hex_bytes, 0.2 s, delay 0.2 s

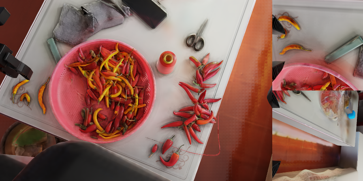R 435 769 161, 8 59 80, 99 2 -11, 94. L -365 868 211, 33 90 -29, 90 -39 -20, 55. Camera 967, 0 98 18, 100 0 0

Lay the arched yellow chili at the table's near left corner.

8008008008008008000008268077A78017FE8005D7
